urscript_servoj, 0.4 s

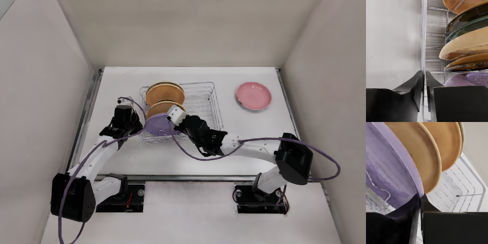R joints 62 87 53 15 28 -22, 281 36 192, 79 52 -34, 62 -62 48, 4. L joints -12 61 37 -19 -3 -24, 288 238 111, 71 -10 -69, 14 -95 27, 5. Camera -170 26 940, 50 1 -87, 1 -100 0
servoj([1.0842, 1.5146, 0.9211, 0.2646, 0.4824, -0.3884]) # right
rq_move(243) # right
servoj([-0.2175, 1.0718, 0.6371, -0.3231, -0.0525, -0.4263]) # left
rq_move(240) # left

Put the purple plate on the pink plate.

servoj([1.0642, 1.3958, 1.1203, -0.0037, 0.4709, -0.4331]) # right
rq_move(255) # right
rq_move(255) # left
